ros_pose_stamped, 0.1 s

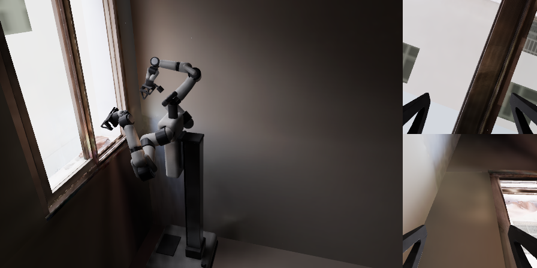R 280 -252 342, 31 -5 -95, 1 100 -5, 89. L 316 217 343, 89 -17 -43, 1 94 -34, 89. Camera -604 1511 1017, 23 -86 -45, -97 -26 0
right_pose: {position: {x: 0.2803, y: -0.2524, z: 0.3423}, orientation: {x: 0.000, y: 0.987, z: -0.023, w: 0.156}}
right_gripper: {position: 0.0889}
left_pose: {position: {x: 0.3159, y: 0.2170, z: 0.3431}, orientation: {x: -0.084, y: 0.842, z: -0.152, w: 0.511}}
left_gripper: {position: 0.0891}

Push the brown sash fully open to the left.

left_pose: {position: {x: 0.3327, y: 0.1975, z: 0.3535}, orientation: {x: -0.052, y: 0.851, z: -0.161, w: 0.497}}
